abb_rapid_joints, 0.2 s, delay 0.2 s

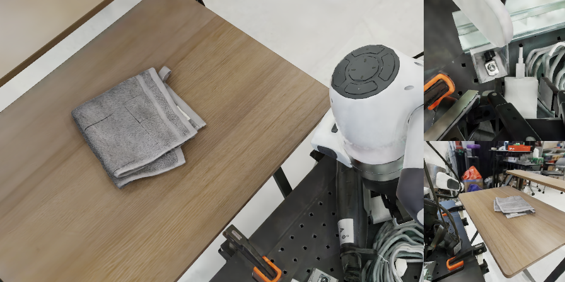R joints -15 3 3 -171 -42 154 -28, 205 -69 46, -30 -23 -93, -82 56 13, 48. Camera 200 336 781, 34 -34 -88, -70 -71 0
MoveAbsJ [-15.5,3.0,2.9,-171.1,-42.0,153.8,-28.1], vmax, fine, tool0;
g_MoveTo 48.0;

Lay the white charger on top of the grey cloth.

MoveAbsJ [-15.4,4.7,3.0,-170.1,-42.5,153.8,-26.6], vmax, fine, tool0;
g_MoveTo 47.5;
